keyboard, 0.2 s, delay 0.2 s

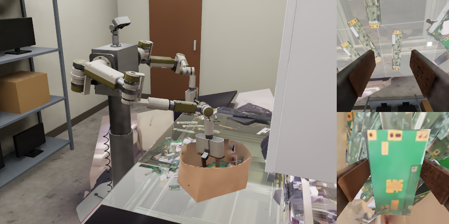R 212 799 1370, 9 100 -3, -73 9 68, 73. L 159 761 2080, -2 100 1, -42 0 -91, 50. Camera 906, 0 34 94, 100 0 0

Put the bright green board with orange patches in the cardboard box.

R> z11
